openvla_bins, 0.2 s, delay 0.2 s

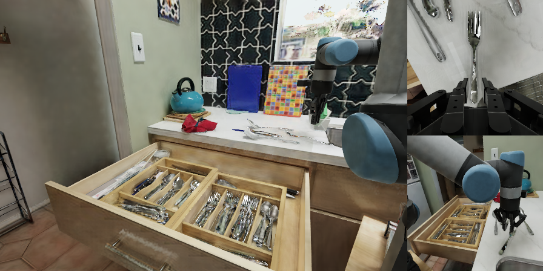R 462 -68 811, 1 94 33, 73 -23 64, 20. Camera 301, -1 -94 -33

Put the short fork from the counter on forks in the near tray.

128 162 140 128 128 128 62
